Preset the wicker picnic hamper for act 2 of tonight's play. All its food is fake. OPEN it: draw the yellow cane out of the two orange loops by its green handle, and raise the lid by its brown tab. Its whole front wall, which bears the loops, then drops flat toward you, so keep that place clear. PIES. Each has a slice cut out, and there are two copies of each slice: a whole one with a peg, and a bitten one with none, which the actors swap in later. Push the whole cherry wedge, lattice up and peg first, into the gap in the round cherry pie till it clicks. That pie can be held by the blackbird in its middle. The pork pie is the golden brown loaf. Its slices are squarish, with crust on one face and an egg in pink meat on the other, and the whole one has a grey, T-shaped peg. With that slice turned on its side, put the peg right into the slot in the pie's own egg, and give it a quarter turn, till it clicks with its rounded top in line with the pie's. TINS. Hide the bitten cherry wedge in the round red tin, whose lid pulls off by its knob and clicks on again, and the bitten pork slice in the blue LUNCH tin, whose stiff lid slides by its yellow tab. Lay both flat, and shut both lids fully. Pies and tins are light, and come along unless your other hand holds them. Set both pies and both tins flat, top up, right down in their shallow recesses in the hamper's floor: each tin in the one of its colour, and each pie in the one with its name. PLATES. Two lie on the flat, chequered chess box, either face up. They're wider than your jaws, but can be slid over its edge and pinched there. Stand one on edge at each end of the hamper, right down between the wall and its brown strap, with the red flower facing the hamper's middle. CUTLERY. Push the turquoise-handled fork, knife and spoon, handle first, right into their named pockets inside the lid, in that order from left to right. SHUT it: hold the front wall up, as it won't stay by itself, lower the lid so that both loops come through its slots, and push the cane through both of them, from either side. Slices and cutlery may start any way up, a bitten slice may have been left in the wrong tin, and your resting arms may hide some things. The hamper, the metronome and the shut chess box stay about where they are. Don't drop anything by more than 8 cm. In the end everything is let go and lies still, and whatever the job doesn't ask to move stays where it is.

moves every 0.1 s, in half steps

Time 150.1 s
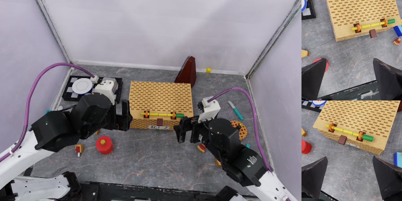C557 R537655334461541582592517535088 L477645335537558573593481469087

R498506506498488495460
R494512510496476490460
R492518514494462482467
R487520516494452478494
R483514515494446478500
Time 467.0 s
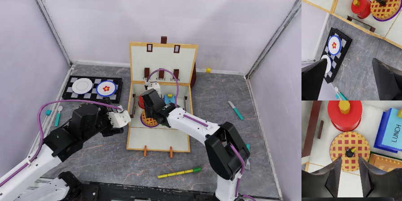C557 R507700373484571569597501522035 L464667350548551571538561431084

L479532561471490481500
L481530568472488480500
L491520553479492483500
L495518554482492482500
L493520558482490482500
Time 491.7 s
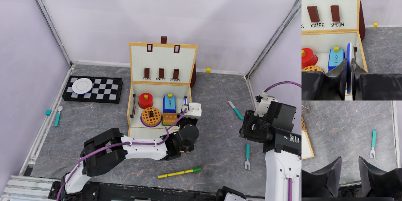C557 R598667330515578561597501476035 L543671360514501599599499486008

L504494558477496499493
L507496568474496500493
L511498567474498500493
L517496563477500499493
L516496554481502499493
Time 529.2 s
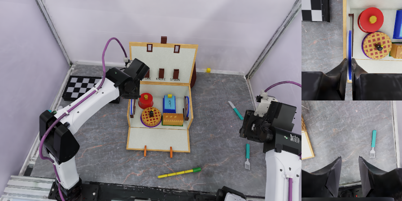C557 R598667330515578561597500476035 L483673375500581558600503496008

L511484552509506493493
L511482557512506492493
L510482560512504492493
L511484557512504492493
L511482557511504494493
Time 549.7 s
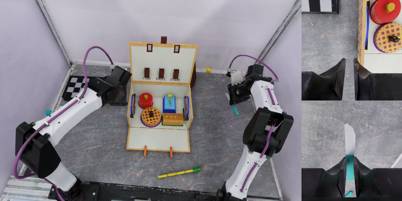C557 R610701386489591540595498531014 L471676369503582558600500494015

R439424507528510505490 L486488492
R437424506530510506490 L486490492
R428420501532510507490 L486490492
R438424503528508505490 L487490495
R438418509533510505490 L490490498
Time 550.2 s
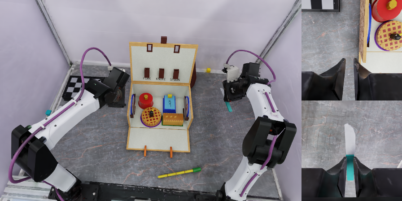C557 R600692385489586550596497527014 L470676367504581558600500494015

R437418511533512505490 L491492501
R429422503533512505490 L491494501
R442432504529510503490 L493492501
R445426507532512502490 L493490501
R448424511533516503490 L496492500
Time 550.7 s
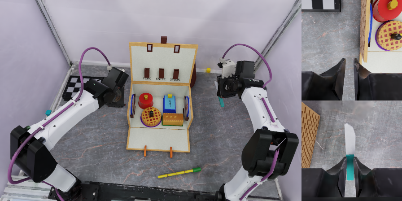C557 R587680386488576563597496524015 L469675367504581558600500494015

R437422511535516504490 L497494501
R446430510532514502490
R447426513533514503490
R448426515535516504490
R440424514538518503490
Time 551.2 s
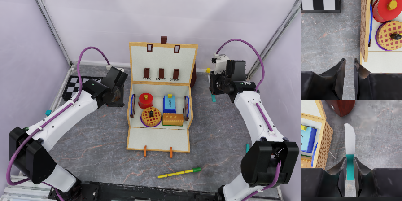C557 R577672388489568573598495520015 L468675367504581559600500494015

R450432512533516503490
R450424516537516505490
R453422519539518505490
R442418519541520506490
R451428514536516506490
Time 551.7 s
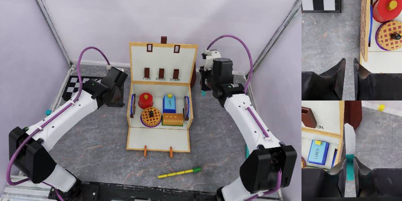C557 R562662391491555583599493515015 L468675367504581559600500493015

R452424517538516507490
R455422520540518508490
R443416524544520509490
R451426519537516509490
R451426523539516510490
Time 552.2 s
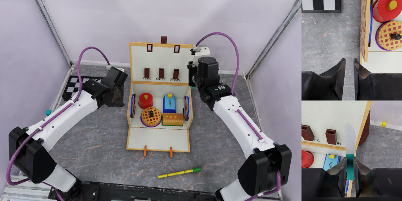C557 R551655394493543590599493511014 L468675367504581559600500493015

R453426530539518510490
R440420536543518511490
R446432532537516511490
R447426534538516512490
R450420538542518513490
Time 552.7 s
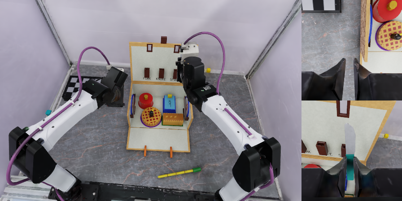C557 R539649399496529596600493506015 L468675367504581559600500493015

R439412542546518515490
R448424531538514513490
R448430531536514513490
R449428533537514511490
R440426540540514512490
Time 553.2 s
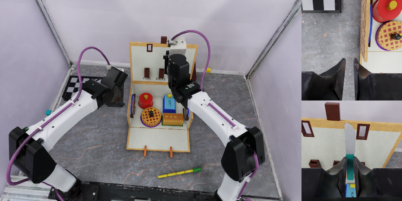C557 R527642406499513599600497501015 L468675367504581559600500493015

R440452545533510509490
R453472545527508507490
R478474532521508507490
R497480527517508507490
R508480523515506506490
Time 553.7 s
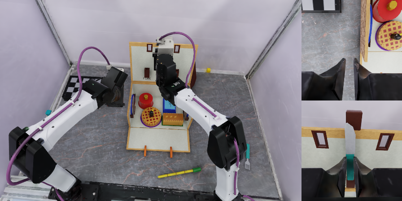C557 R518645414500506600600497500015 L468675367504581559600500493015

R512478524515506506490
R513486521513506505490
R512492514511506505490
R513488510511504505490
R513488505513504505490
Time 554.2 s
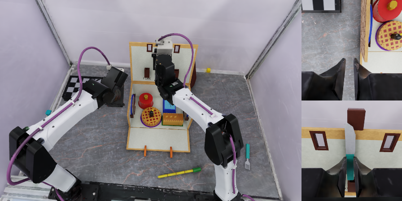C557 R518647417501504600600498499015 L469675367504581559600500493015

R513490505511504505490
R514500504509504504490
R512512503506504502490
R512518503504504502490
R512514503504504502490
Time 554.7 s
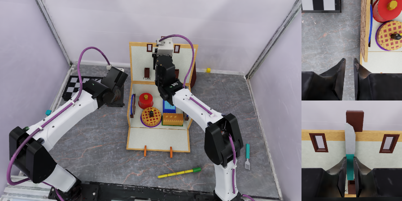C557 R518646417501502600600499499015 L469675367504581559600500493015

R513510501504504502490
R513504501506504502490
R513502501506504502490
R513500501506504502490
R513502499504504502490
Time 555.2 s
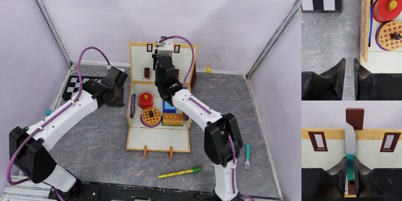C557 R518647417501502600600499499015 L469675367504581559600500493015

R513502501
R509496499
R504490500
R501492498
R502496496
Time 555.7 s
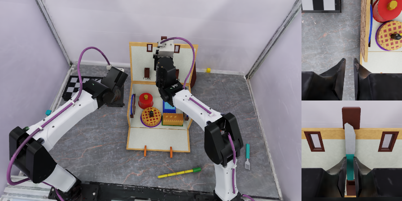C557 R519648418502500600600500498015 L469675367504581559600500494015

R502498496
R502496496
R501494498
R501492498
R501492498
R501492498
R501492498
R501492498
R499496497
R500498496
R500502496
R500506494
R500506494
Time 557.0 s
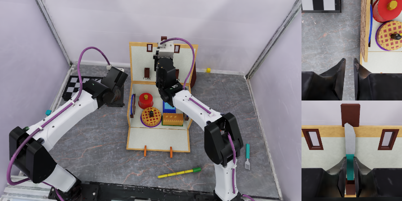C557 R519650417502501600600499498015 L469675367504581559600500494015

R500502496
R502492496
R502490496
R502490496
R500490496
R500490496
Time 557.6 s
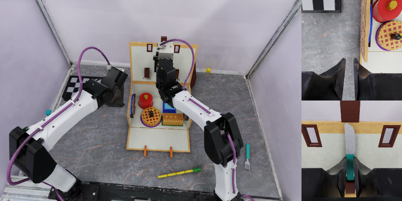C557 R520651417502502600600499498015 L469675367504581559600500494015

R501488498
R503488499
R501492498
hold
hold
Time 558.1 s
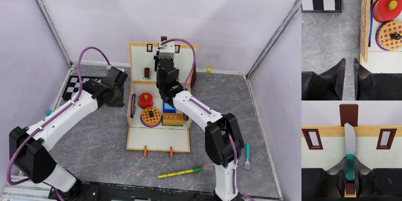C557 R520649417503500600600500497015 L469675367504581559600500494015

R499504502
R499506502
R499506502
R499504502
R499506502
R499506502
R499506502
R500504500
R496508498
R494512498
R494522493500502500490
R493534491
R492546488
R488544486
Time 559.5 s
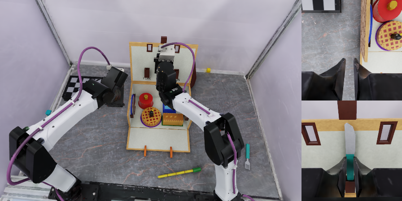C557 R520652416503500600600501497015 L469675367504581559600500494015

R492550488
R493540491
R494528493
R494526493501500498490
R494530493
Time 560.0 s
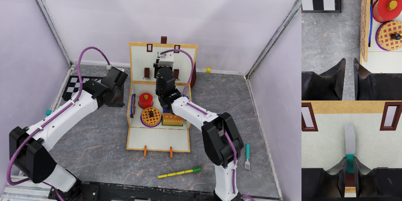C557 R520658414503500600600500497015 L469675367504581559600500494015

R493526495
R493530495
R493534495
R493536495
R493534495495500496490
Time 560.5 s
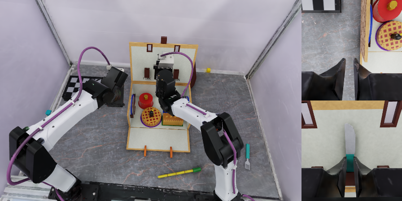C557 R520659414503498600600501497015 L469675367504581559600500494015

R494530498495500496490
R494530498495500496490
R494530498495500496490
R494530498493500495490
R494528498493500495490
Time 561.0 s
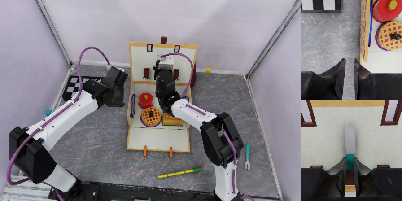C557 R520659413503498600600501497015 L469675367504581559600500494015

R494524500494500498490
R494524500494500498490
R496522500
R496516500
R496510500
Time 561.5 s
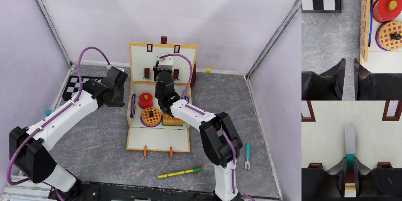C557 R520661413504499600600500496015 L469675367504581559600500494015

R496510500
R496510500
R496510500
R496508500
R496508500
R497508501
R497508501
R497508501
R497508501
R497508501496500498516
R500508500498500499516
R500508500498500499515
R502484501
R504440484512500507500
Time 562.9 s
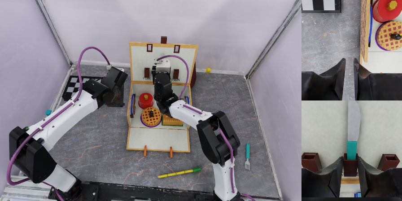C557 R519669413504506600600495497029 L469675367504581559600500494015

R502420468516500509500
R502406453516502509500
R502392442517502511500
R503398456517500511500
R506418470515502511500
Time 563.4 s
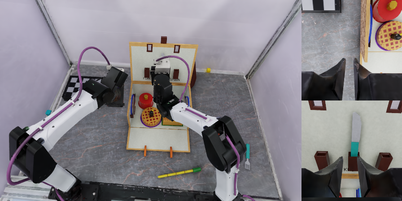C557 R517660407502503600600497499029 L469675367504581559600500494015

R514446486510504506500
R518466492507504505500
R518468494507504505500
R516466494507504505500
R515464495508504506500
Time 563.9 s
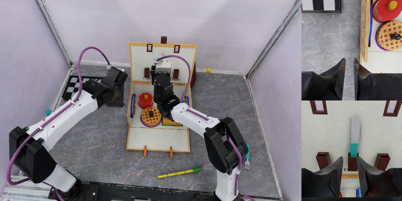C557 R517659406502503600600497498029 L469675367504581559600500494015

R515464495508504506500
R512472498507502505500
R506486500505502504500
R501498503
R498504504
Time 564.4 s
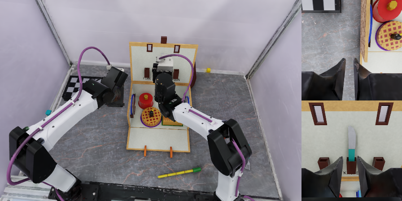C557 R518654405503499600600500497029 L469675367504581559600500494015

R498506504
R498508504
R499508502
R499508502
R499510502
R499508502
R499508502
R499510502
R499508502 L472510506502500501509
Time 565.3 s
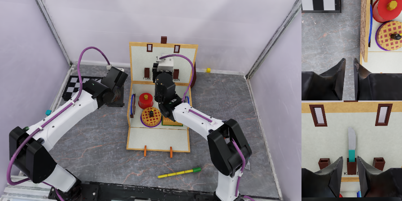C557 R518654405503499600600501497029 L468675367504581559600500494016

R499508502 L443518511504498500509
R499508502 L437522511506498500507
R499508502 L427526504506502500500
R499508502 L433522505511506500500
R499506502 L427524509513506499500
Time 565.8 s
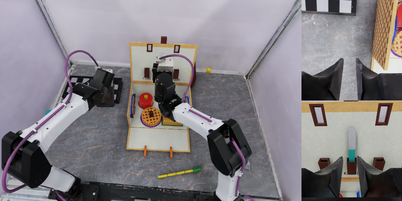C557 R518654405503499600600501497029 L457679370501580560600500498023

R499506502 L418528509511504500500
L421528508511506500500
L423528507511506500500
L449522503508508501500
L451520503508508501500
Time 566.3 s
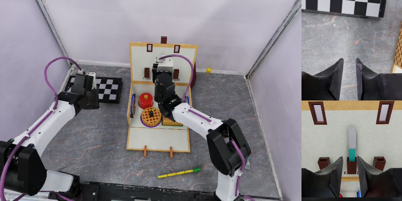C557 R518655405503499600600500497029 L438685372497577564600502503023

L448522506508508501500
L428532502508506501500
L442526500506506500500
L447524502508508501500
L448520505510508502500
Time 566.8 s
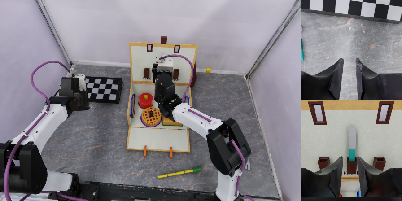C557 R518655405503499600600500497029 L425690374495575566600502506023

L435528506510506502500
L445524501508506501500
L449526503508506501500
L448532505506508500500
L434542503504506502500
